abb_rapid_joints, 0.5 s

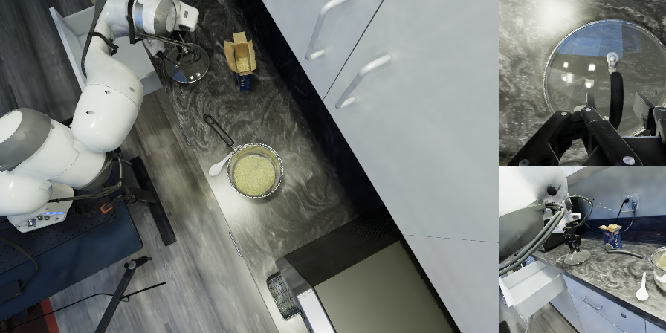R joints -34 71 77 -90 -71 102 47, 650 220 59, 0 -1 -100, -7 100 -1, 46. Camera 577 -409 897, 10 18 -98, 88 -48 0
MoveAbsJ [-33.6,70.8,77.5,-89.6,-70.8,101.6,46.8], vmax, fine, tool0;
g_MoveTo 46.4;

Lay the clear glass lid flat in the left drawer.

MoveAbsJ [-33.6,70.8,77.5,-89.6,-70.8,101.7,46.8], vmax, fine, tool0;
g_MoveTo 0.0;
